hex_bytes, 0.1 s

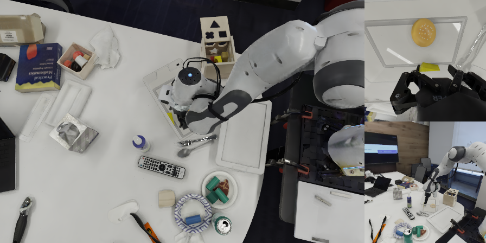R -27 946 277, -14 99 -9, 48 -1 -88, 88. Camera 992, 0 96 26, 100 0 0

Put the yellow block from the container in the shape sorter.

800800800800800800000
